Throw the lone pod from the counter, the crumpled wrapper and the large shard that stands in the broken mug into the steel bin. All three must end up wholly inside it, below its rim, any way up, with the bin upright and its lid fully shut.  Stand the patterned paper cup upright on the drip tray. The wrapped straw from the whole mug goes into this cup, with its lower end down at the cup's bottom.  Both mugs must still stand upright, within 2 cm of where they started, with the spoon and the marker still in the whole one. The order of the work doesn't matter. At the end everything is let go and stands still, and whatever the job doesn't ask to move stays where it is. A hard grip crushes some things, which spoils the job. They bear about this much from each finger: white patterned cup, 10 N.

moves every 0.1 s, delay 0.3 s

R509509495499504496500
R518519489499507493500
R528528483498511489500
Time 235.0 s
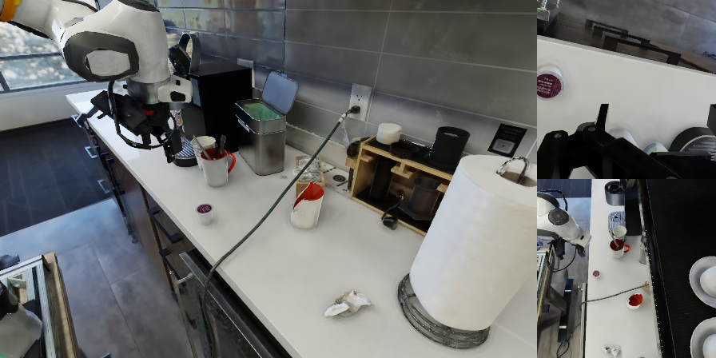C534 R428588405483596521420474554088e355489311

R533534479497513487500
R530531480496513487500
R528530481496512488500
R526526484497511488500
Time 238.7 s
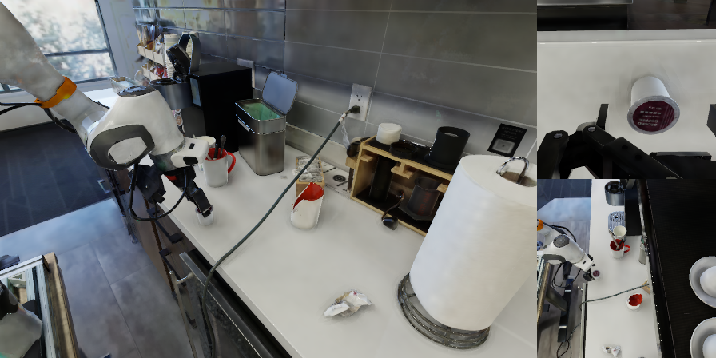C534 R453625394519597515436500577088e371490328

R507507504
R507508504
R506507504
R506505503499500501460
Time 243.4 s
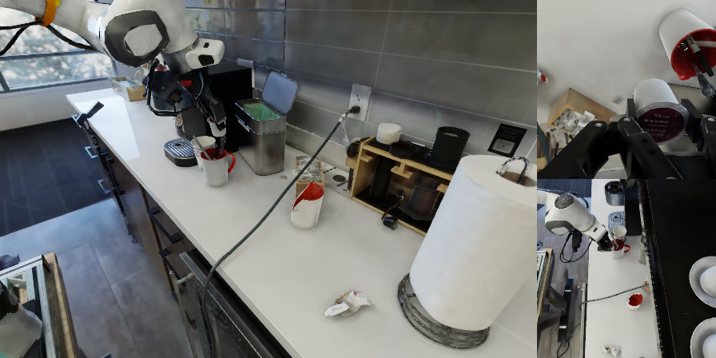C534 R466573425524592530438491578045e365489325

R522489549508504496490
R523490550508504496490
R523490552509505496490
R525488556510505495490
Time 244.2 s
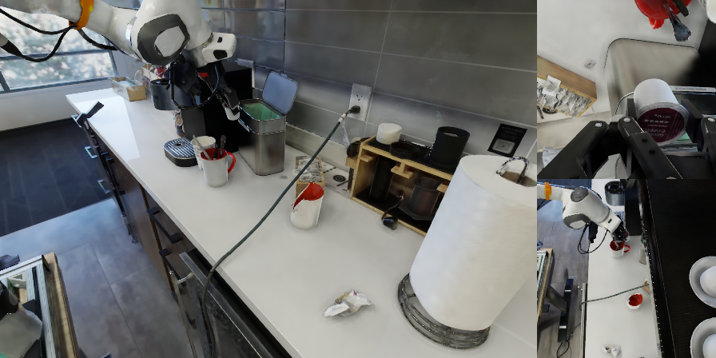C534 R473570449528587540441483579045e376492337

R523492549506504495490
R524495550505503496490
R525496552504503496490
R527496556504503496490
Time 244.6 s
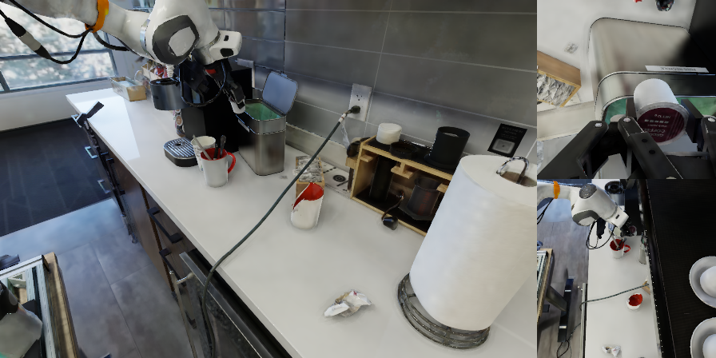C534 R477569460530585543442481579045e382495343

R524496548503503497490
R524499548503503497490
R524500548502503498490
R525500548501503498490
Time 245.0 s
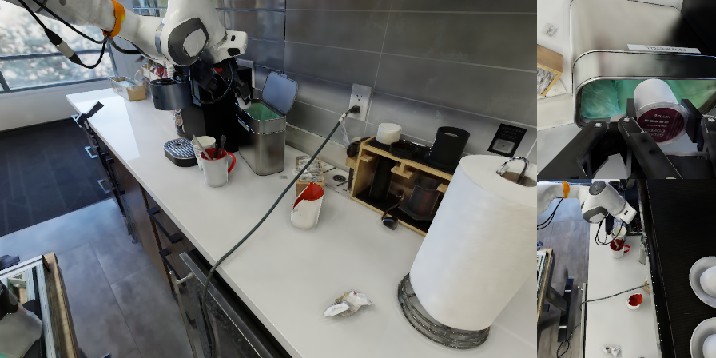C534 R481569472531584545441480578045e387500351

R523499543501504498490
R522504536501504497490
R520507528502504497490
R518509522502504497490
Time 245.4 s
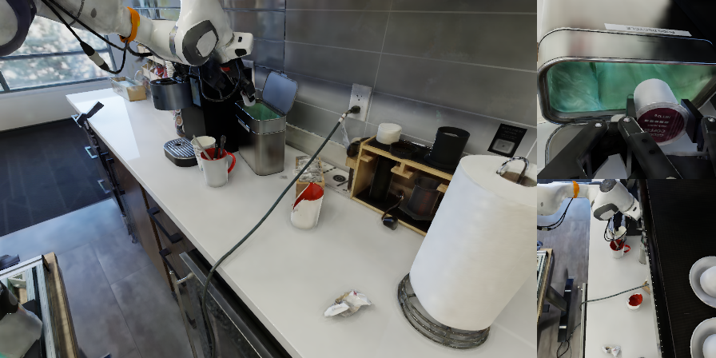C534 R484571483530584545441479578045e393506358

R516508518501504497490
R514503514501503497490
R512501512502503497490
R511501509502503497490
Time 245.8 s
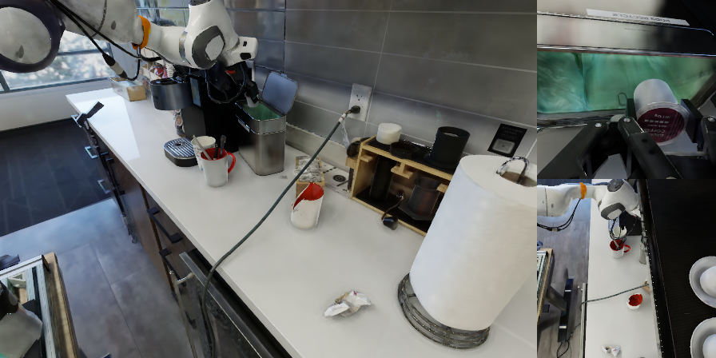C534 R486575489531584545442479578045e396512364

R511502508502503497490
R511503508502503497490
R511503509502503497490
R511501509502503497522
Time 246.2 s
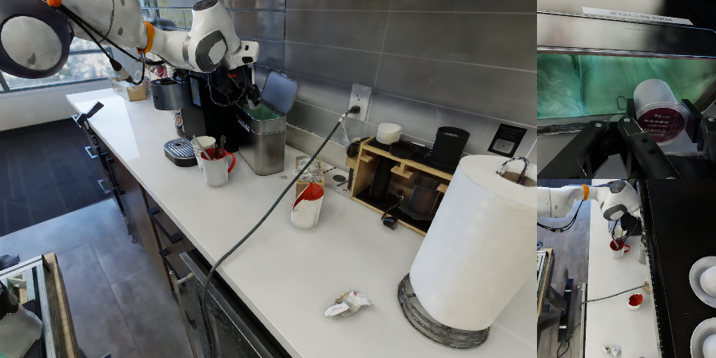C534 R487577490530584545442479578045e397514365

R511499508503503496522
R510496508503503496522
R510495507503503496515
R510494507503503496506
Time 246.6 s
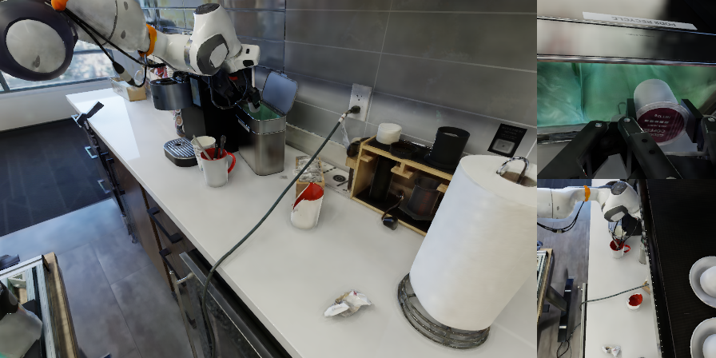C534 R487580491530584544442479579051e398515366

R510494507503503496500
R508496506502503497500
R506498504501502498500
R503499503
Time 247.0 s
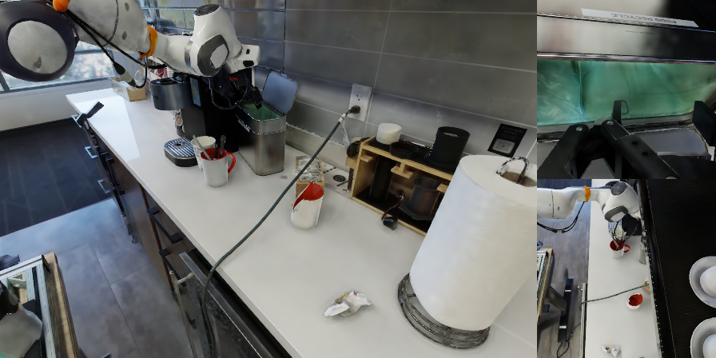C534 R488579491532583545442479579067e398515366

R502499502
hold
hold
hold
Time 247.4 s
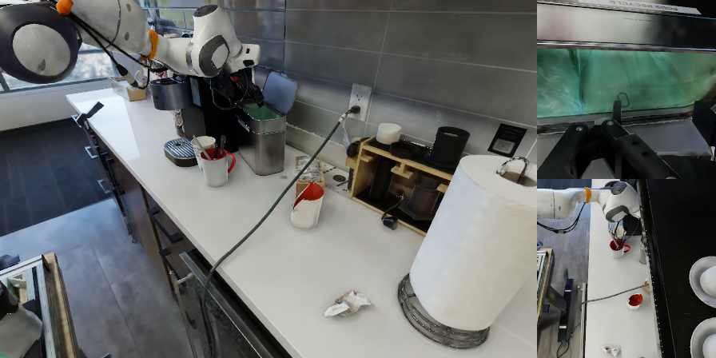C534 R489579493534582546443480580067e398516367

hold
R499501498
R499501499
R499501499
R499501499
R499501499
R499501498
R499501498
R499501498
R499501499
R499501499
R499500499
R499500499
hold
R490495487
R482490476
R478486469
R478483459500500500522
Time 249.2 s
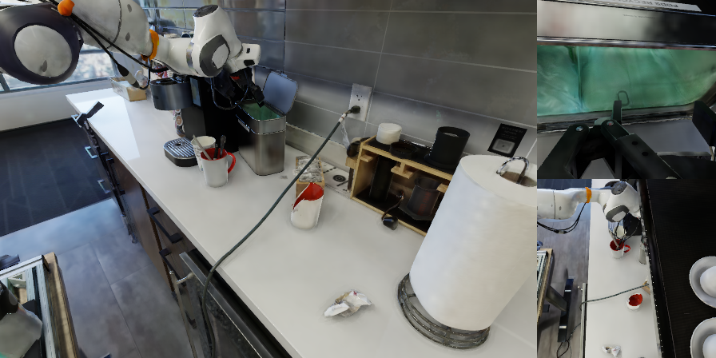C534 R490579493534582545443480580067e398515366

R479483451500501501522
R481485445500501501519
R484489455500500501510
R490493454
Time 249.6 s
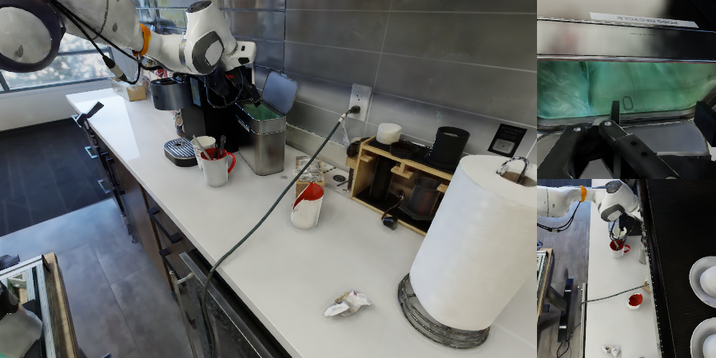C534 R485576485534583544443481580078e394509361

R496497454500499502500
R501499450499499502500
R501499459
R502499459499498501500
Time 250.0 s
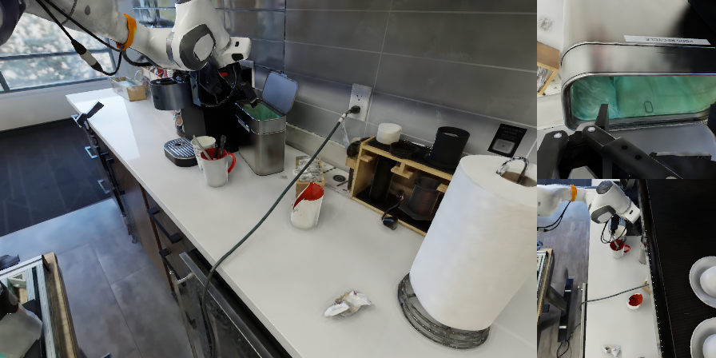C534 R484574472534584541445483582088e390502353

R502499459499498501500
R504499455499498502500
R503498463
R503498461499498502500
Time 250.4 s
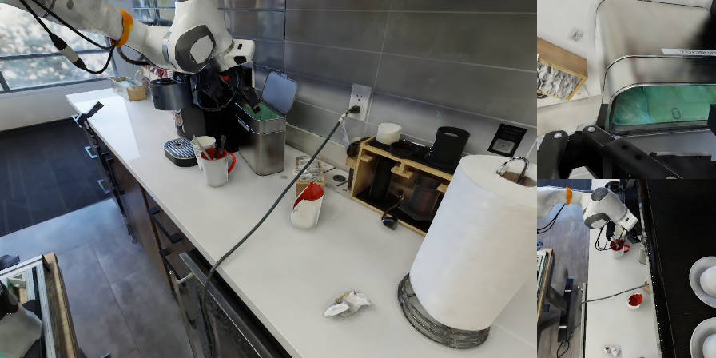C534 R487575460534586538445485582088e387499348

R503499459498498502500
R504500455497498502500
R502499463498498502500
R502498462499498502500
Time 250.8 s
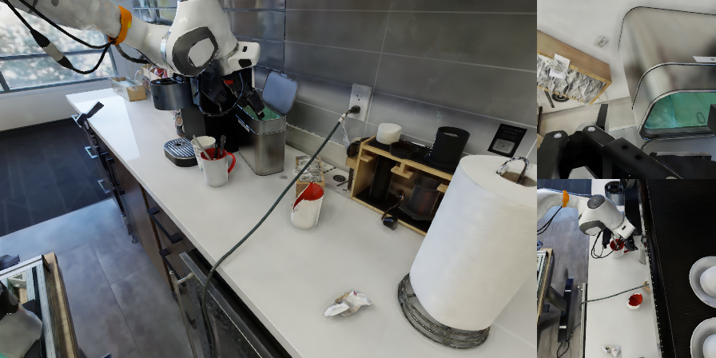C534 R490576448533587536446486583088e386497344

R502498461499498503500
R504499456498498503500
R502498464
R503498464499498502500
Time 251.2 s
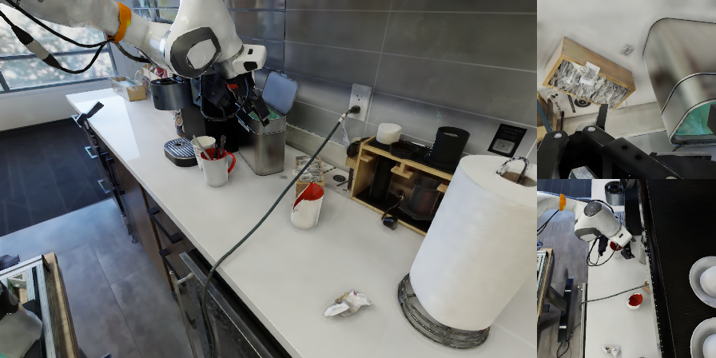C534 R494577436532589533446489584088e384495340

R503499463499498502500
R504499458498498502500
R503498466
R503498465499498502500
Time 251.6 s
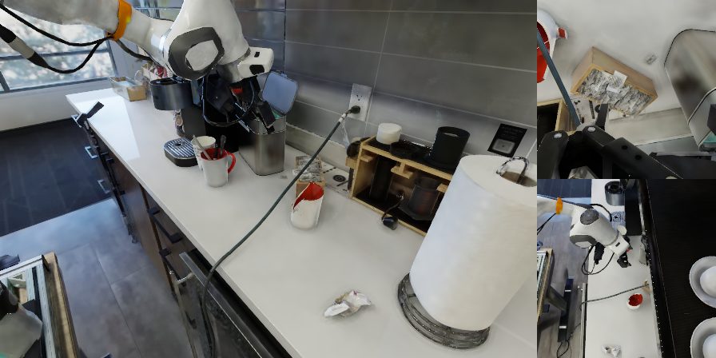C534 R497578424531591529447491584088e383494337

R503498464499498502500
R505499459499498502500
R503498467
R504498466500498502500
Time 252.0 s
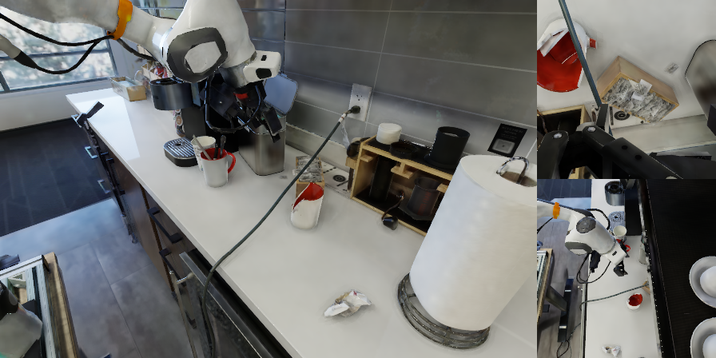C534 R500579412530592525447494585088e382493334

R504498465499498502500
R506499460499498502500
R504498468
R505498467500498501500
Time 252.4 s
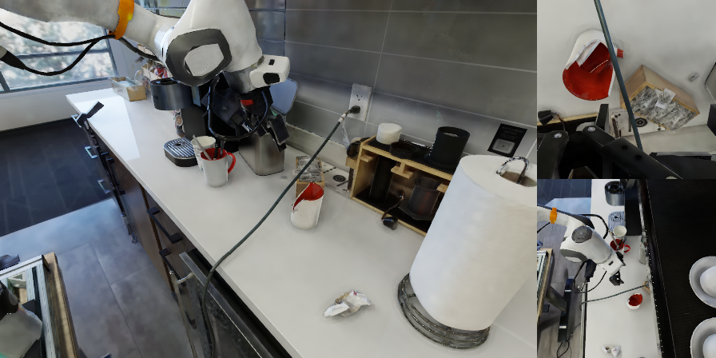C534 R504580400529593522448496585088e382493332

R505498466499498501500
R506498462499498502500
R505498469
R506498468499498501500
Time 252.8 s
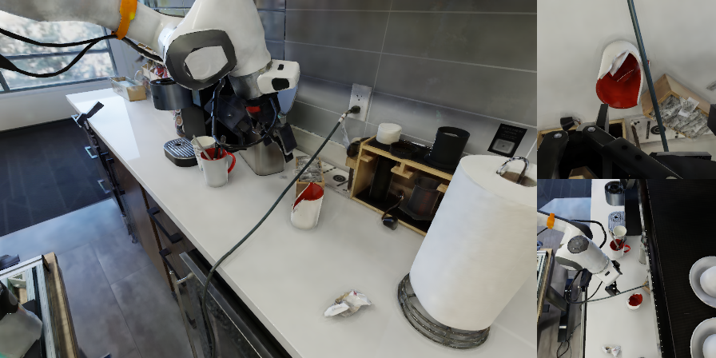C534 R507581389528594519448498586088e382492330

R507499467499498501500
R509500462499498501500
R508499469
R509501468499498501500
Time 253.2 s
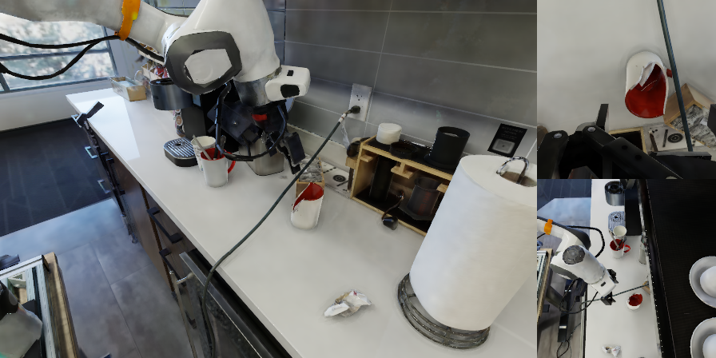C534 R510582377526595516449500586088e382492328

R511504468499498501500
R513507464498498501500
R513506472
R515510471498498501500
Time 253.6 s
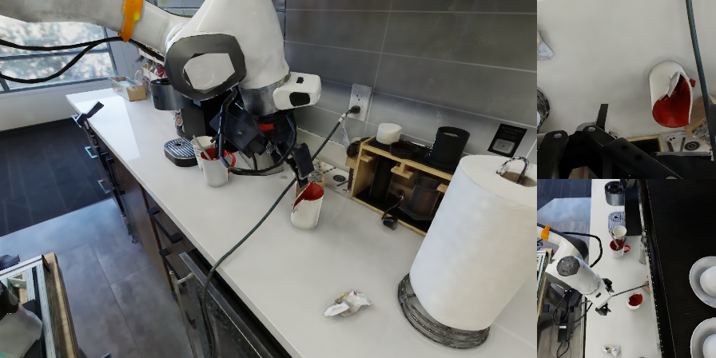C534 R512583365525596513449502586088e383492327

R517512470498498501500
R519515466497498501500
R518511473498498501500
R520514473498498501500
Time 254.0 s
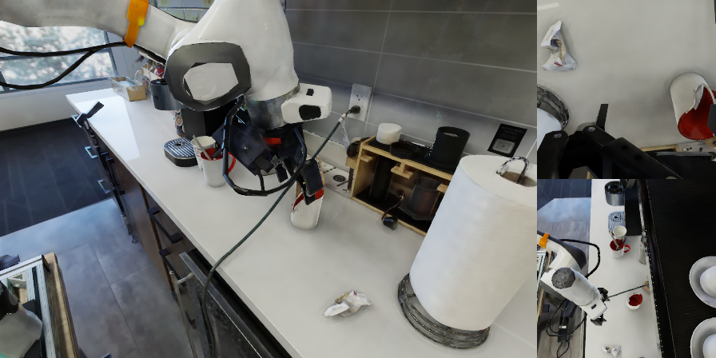C534 R515586355524597510450503586088e385493326

R522516473498498501500
R524519469498498501500
R521516475
R522519476498498500500
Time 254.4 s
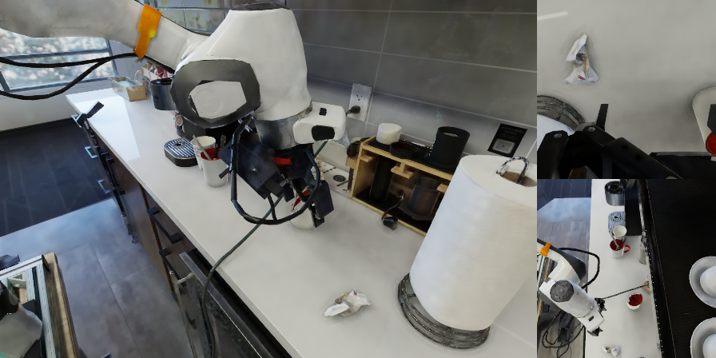C534 R518591344522597507450505586088e389494326

R524521477
R525522477499498499500
R525520479
R524518483500498498500
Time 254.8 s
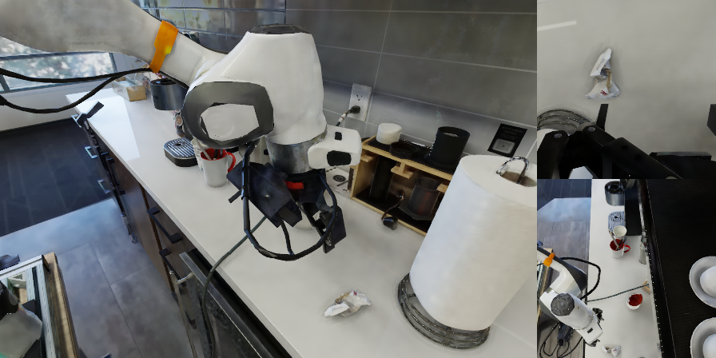C534 R521597335520598503450508586088e394496327

R522515487
R521512491501498498500
R519510494
R518507495
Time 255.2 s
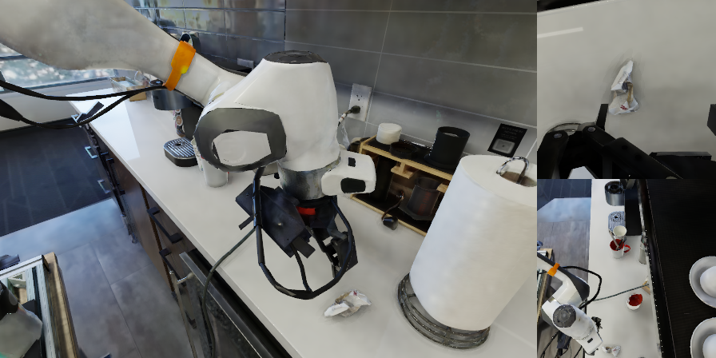C534 R524604327519598500449510586088e399499327

R517506497501498498500
R516505497501499497500
R516505497501499497500
R516506496502499497500
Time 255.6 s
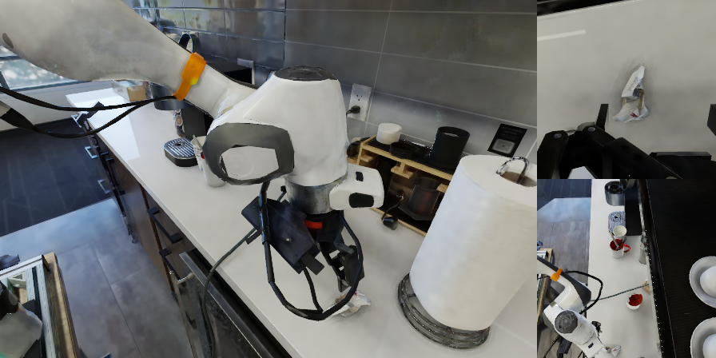C534 R526607324518598499449510585088e402501327

R515504497502498498500
R514502499502498498500
R513500501502498497500
R512499503502498497500
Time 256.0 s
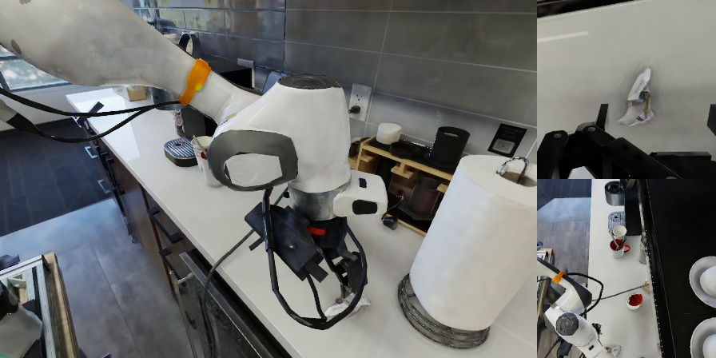C534 R527609323518598498449511586088e403501327

R511499504503498497500
R511499504503499497500
R510500503502499498500
R507500502
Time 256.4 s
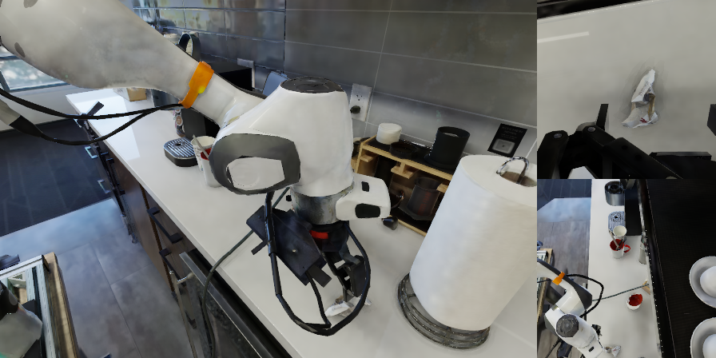C534 R528609322518598498449511585088e404502327

R504501502
R502500502
hold
hold
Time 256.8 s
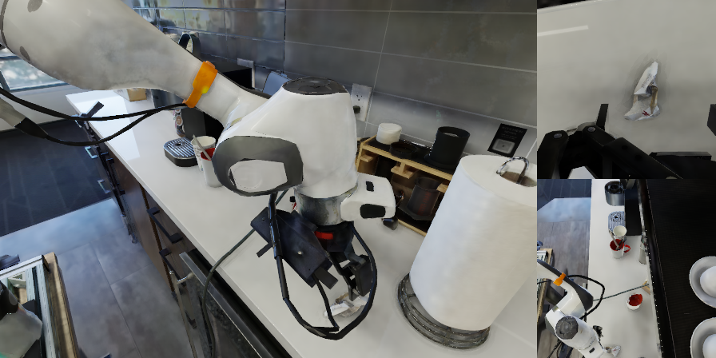C534 R530609323520598500448511585088e405503327

hold
hold
hold
R503514501500499500500
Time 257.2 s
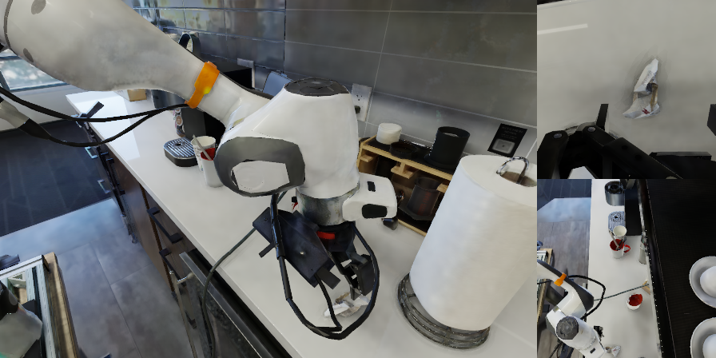C534 R531609323520598500448510585088e406504328

R508528503500498500500
R512541503499497500500
R514545503499496500500
R515542503499496500500
R514532502499497500500
R512524501
R511517501
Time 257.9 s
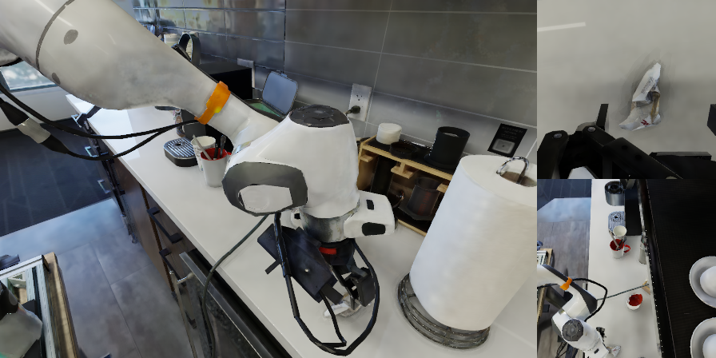C534 R533621324520598501445510583088e411507329

R509514501
R507512501500498499500
R506511501
R505508501
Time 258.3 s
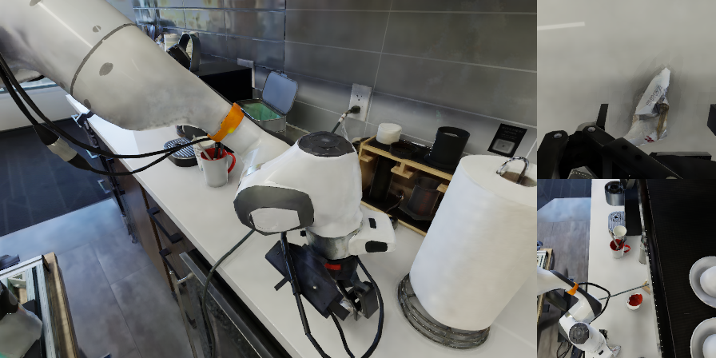C534 R535628325520598501444511582088e416512329

R505508501
R505508501
R504509501
R504507500500500500460
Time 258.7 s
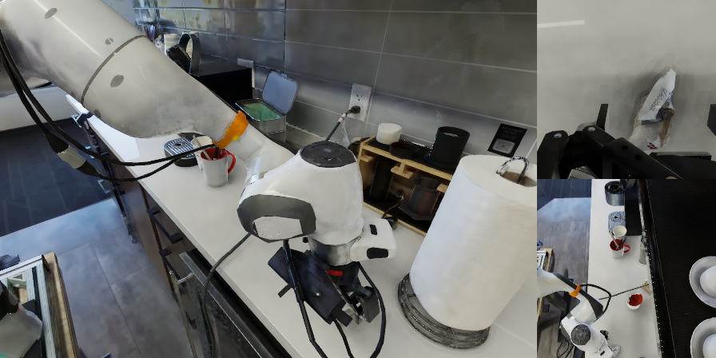C534 R536631325520598501443511582088e418513329

R503504500500500500460
R503502500500500500460
R502500501500500500460
R502500501500499500460
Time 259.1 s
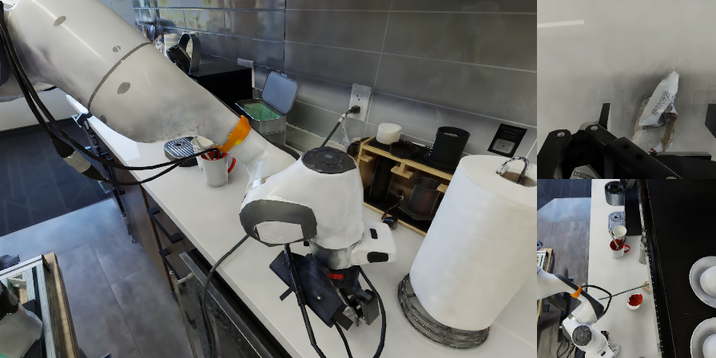C534 R537633325520598501443511582075e419514330

R501500501500499500460
R501501501499500500460
R500501500499500500463
R499501500499500500471
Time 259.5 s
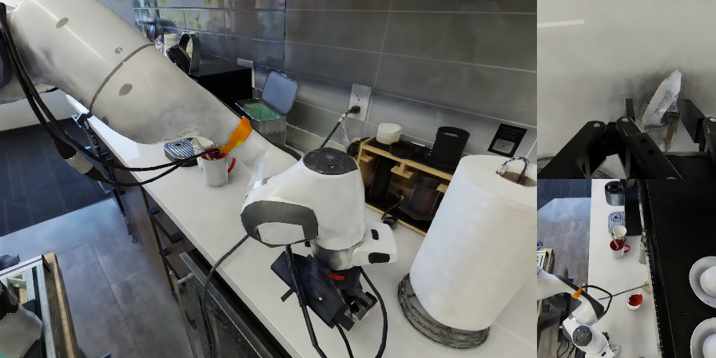C534 R537633325520598501443511582038e419515330

R499502500499500500475
R499501500499500500476
R499501500499500500476
R499501500499500500476
